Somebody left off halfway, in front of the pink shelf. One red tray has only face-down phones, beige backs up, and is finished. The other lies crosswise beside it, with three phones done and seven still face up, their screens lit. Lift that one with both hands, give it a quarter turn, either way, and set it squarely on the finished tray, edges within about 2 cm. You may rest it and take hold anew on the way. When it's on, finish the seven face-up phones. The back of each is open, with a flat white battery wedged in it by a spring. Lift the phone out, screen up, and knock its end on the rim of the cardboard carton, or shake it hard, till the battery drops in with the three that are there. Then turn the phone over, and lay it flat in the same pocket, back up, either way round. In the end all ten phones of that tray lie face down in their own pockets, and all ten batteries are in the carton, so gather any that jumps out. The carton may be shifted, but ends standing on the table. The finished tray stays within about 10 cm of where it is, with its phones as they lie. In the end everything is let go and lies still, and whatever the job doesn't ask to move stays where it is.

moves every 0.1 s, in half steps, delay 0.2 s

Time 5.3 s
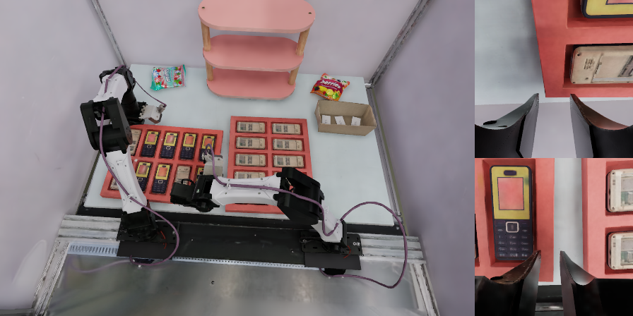C562 R481724337507575566600500491022 L395726409495600499492499400035

R504500504
R502498504
R500498506
R498496506
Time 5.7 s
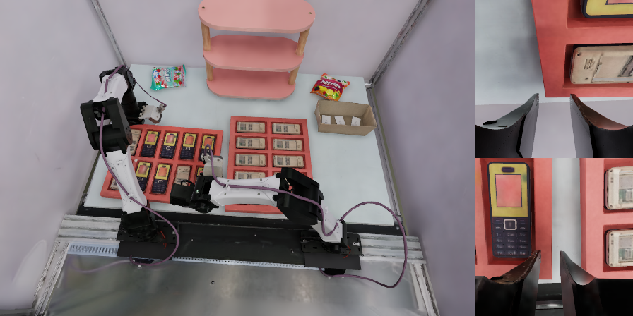C562 R482725336508575565600498491022 L395726409495600499492499400035

R498496504
R500496504
R500498504
hold
hold
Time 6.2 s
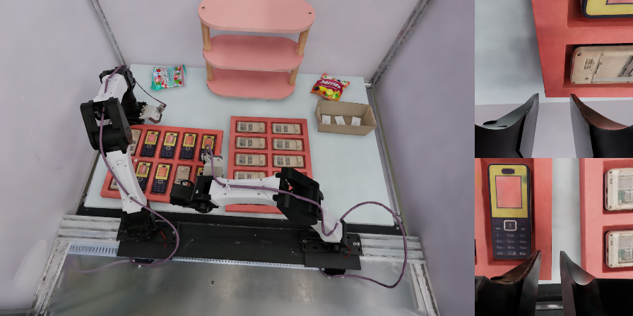C562 R482725337508575566600498490022 L395726409495600499492499400035

hold
R498506498498504502500 L504504500500502498500
R494514496496506506500 L506510500498504496500
R496526496496506502500 L506518498496502496500
R500536496496504498500 L508524496494502496500
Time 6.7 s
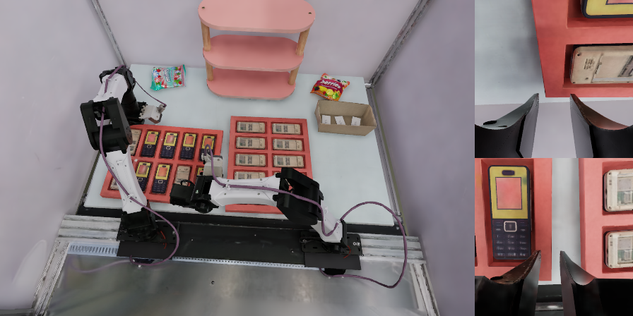C562 R482725337508574566599498489022 L395726409495600499492499400035

R504554496496502492500 L506532496492502496500
R506562496495502488500 L506538494492502496500
R504568496496500492500 L506536498496502498500
R502580496496500496500 L504538498500500500500
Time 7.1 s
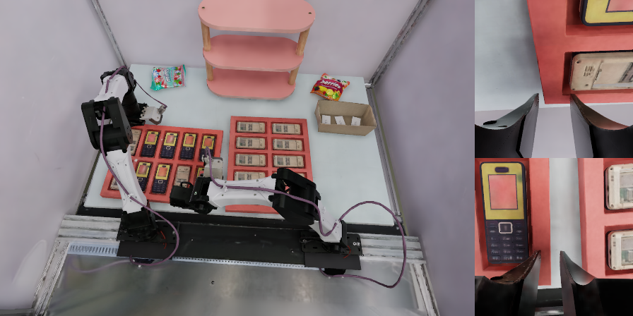C562 R482728337511574567599496488022 L396728409496600497491497400035

R500586494494498500500 L504540498
R496594492492498504500 L504544498502500502500
R496590492488500505500 L504540498
R496590492484502505500 L506538498
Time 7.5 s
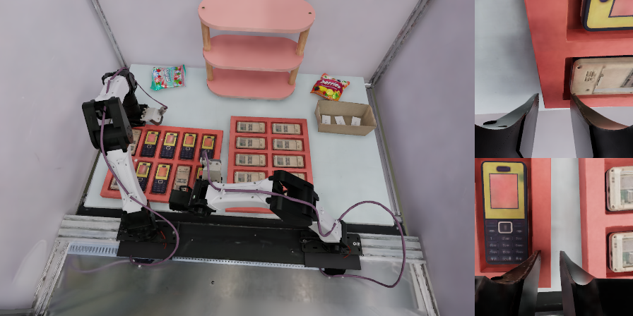C562 R482728337510570571599495490021 L396729409495600497491497400035

R498590492482502503479 L506538498500498496465
R497588490482502503479 L506538498500498496465
R503588490482502499488 L506538500500498496475
R504588492480504501493 L508538494498498494479
